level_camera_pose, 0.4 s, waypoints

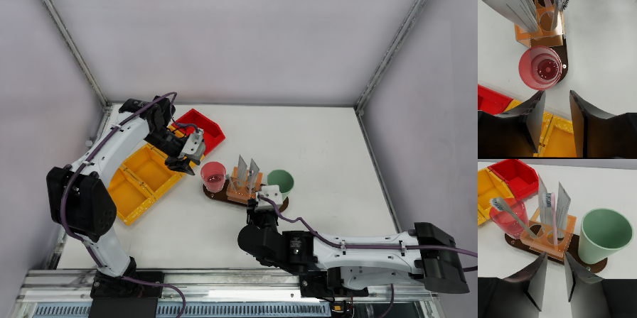R 69 681 312, -12 19 97, 99 0 12, 26. L -116 674 415, 71 68 -17, -33 11 -94, 33. Camera 862, 2 83 55, 100 -3 0
R517670328488519597599500512026 L471668354571568483467511406033

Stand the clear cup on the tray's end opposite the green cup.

L471668354572567481467509406032
